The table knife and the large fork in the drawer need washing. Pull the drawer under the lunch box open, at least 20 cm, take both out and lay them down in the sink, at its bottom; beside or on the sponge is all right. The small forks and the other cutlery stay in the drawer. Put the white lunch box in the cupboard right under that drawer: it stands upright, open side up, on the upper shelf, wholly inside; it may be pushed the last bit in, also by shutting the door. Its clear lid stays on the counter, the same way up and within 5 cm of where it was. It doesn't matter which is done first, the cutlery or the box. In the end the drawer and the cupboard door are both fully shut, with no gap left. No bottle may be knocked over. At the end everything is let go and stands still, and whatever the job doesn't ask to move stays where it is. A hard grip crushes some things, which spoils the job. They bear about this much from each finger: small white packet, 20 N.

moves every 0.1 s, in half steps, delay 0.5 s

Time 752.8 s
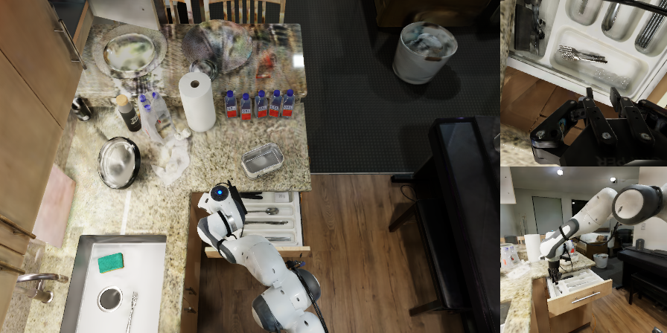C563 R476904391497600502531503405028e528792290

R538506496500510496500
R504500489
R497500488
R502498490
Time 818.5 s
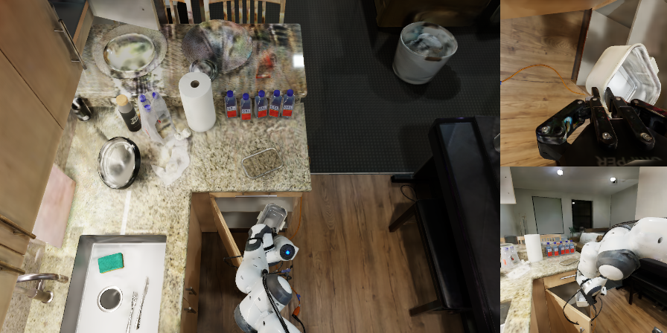C563 R527966388488589544478454586011e509828290

R532566593510512498490
R532554573510512498490e572602519
R530554563508512499490e575598515
R528550558506514499490
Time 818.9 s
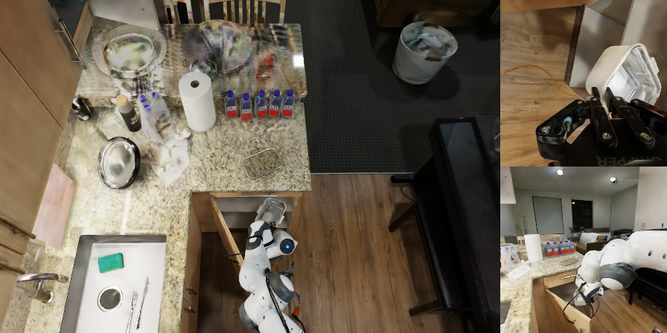C563 R527973399486588546478452585011e514840293

R527544556507514501490
R525540550508514503490
R525536541507512501490
R526532534507512501490
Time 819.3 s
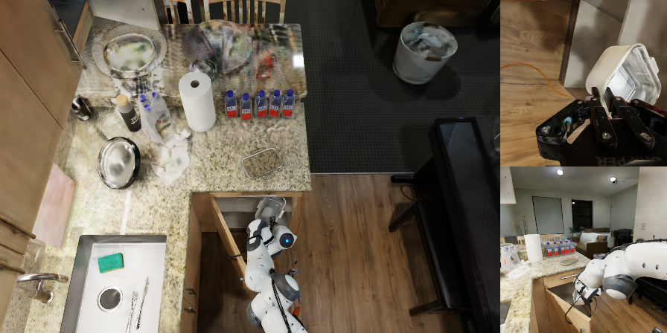C563 R528979408487587547477451584011e520851295

R525528533508514503490
R525522533509514505490
R528518534510514507490
R531514535510516507490
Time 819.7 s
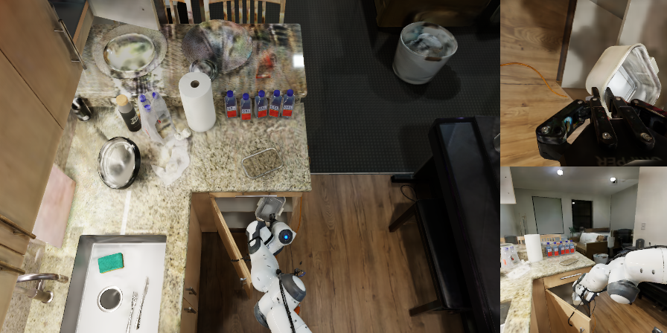C563 R528984413488587547477451584011e527859296

R533514529508516508490
R534512522508516508490
R531510515508516508490
R528508509508516508490
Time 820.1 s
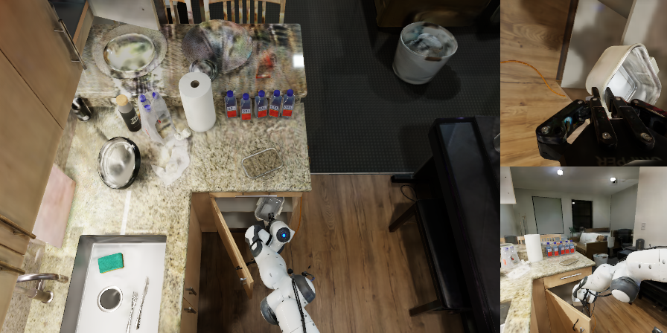C563 R527987415489588547475452584011e535863298

R523508507508516508490
R522508505507514506490
R525508507507514506490
R528510505504512505490
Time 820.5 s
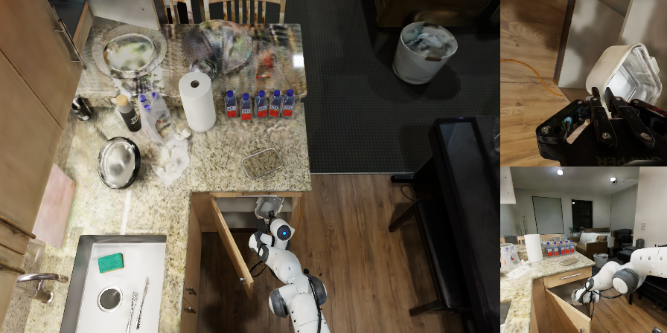C563 R528988418489587547475451584011e543865300

R521506504503508503490e501514493
R512502503e496510495
R500498504
R493496503
